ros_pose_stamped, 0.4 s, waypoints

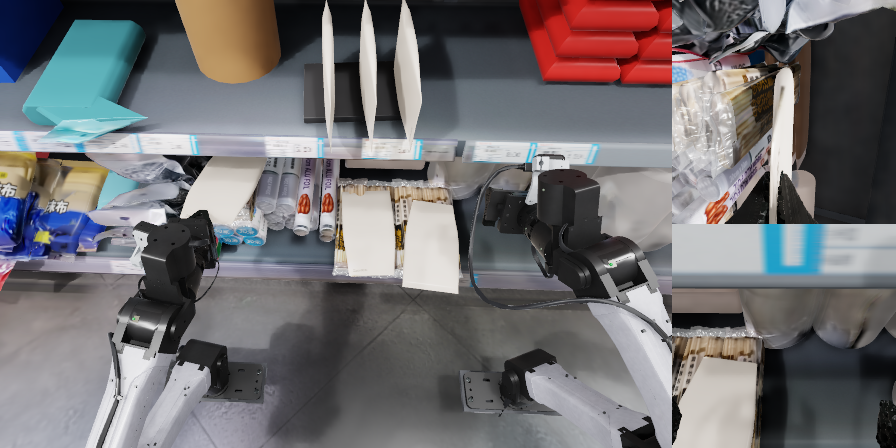R 279 -257 310, 84 0 -55, -2 -100 -2, 94. L 244 311 272, 94 10 -34, 34 -3 94, 5. Camera -148 39 915, 51 3 -86, 4 -100 -1
right_pose: {position: {x: 0.2793, y: -0.2568, z: 0.3097}, orientation: {x: -0.879, y: 0.013, z: -0.476, w: 0.006}}
right_gripper: {position: 0.0940}
left_pose: {position: {x: 0.2443, y: 0.3105, z: 0.2717}, orientation: {x: 0.567, y: 0.591, z: 0.438, w: 0.371}}
left_gripper: {position: 0.0045}

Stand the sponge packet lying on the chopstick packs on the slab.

left_pose: {position: {x: 0.2322, y: 0.3104, z: 0.3050}, orientation: {x: 0.571, y: 0.585, z: 0.439, w: 0.372}}
left_gripper: {position: 0.0000}
